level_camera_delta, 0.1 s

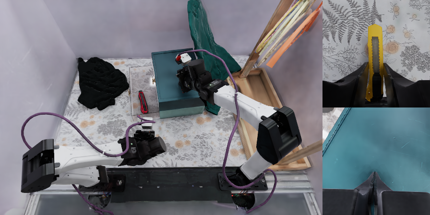R 68 670 541, -45 52 73, 85 -2 53, 0. L -84 787 285, 7 72 70, 100 -4 -6, 23. Camera 853, -3 85 52, 100 3 0

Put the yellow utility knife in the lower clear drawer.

R506527488490500494500 L508497495497504498477
